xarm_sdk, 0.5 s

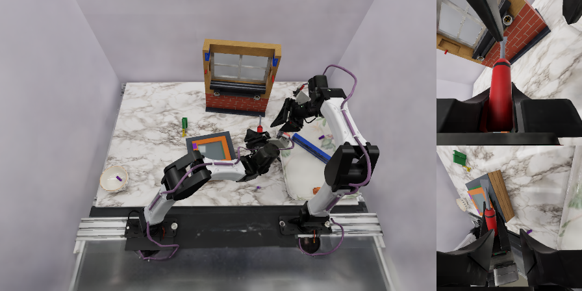R 344 -204 198, 25 58 -77, -15 -77 -63, 43. L 348 -106 151, 99 -10 -13, -16 -61 -78, 20. Camera -167 47 949, 50 -1 -87, -2 -100 0
right.set_servo_cartesian([343.9, -204.0, 197.9, -140.9, -6.0, -15.8])
right.set_gripper_position(436)
left.set_servo_cartesian([347.6, -106.1, 150.9, -99.3, -38.1, -89.9])
left.set_gripper_position(199)

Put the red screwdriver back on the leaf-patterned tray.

right.set_gripper_position(429)
left.set_servo_cartesian([352.0, -139.0, 139.7, -94.0, -48.2, -95.9])
left.set_gripper_position(0)
